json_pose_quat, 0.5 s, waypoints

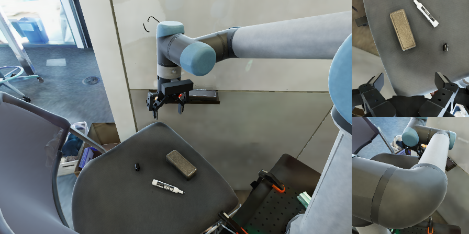R 549 88 164, -6 10 -99, 30 95 8, 85. Camera 129 414 648, 55 -48 -68, -65 -76 0
{"arm": {"position": [0.549, 0.088, 0.164], "rotation": [0.035, -0.150, -0.987, -0.046], "gripper": 0.085}}

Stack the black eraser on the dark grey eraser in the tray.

{"arm": {"position": [0.496, 0.110, 0.026], "rotation": [0.259, -0.006, -0.966, -0.003]}}
